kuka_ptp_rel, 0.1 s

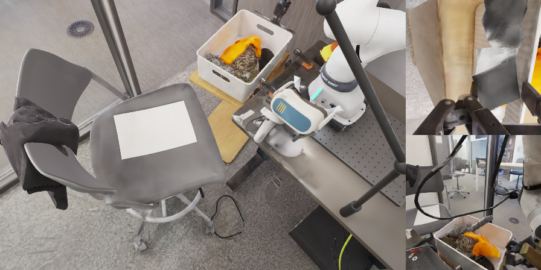R joints -53 41 19 -118 9 135 -57, -198 -441 178, 49 10 -87, 84 20 50, 56. Camera 817 200 1218, -30 -34 -89, -76 65 0

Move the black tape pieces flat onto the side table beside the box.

PTP_REL {A1 0.06, A2 0.23, A3 -0.25, A4 0.20, A5 -0.31, A6 0.30, A7 -0.04}
GRIP(15.4)
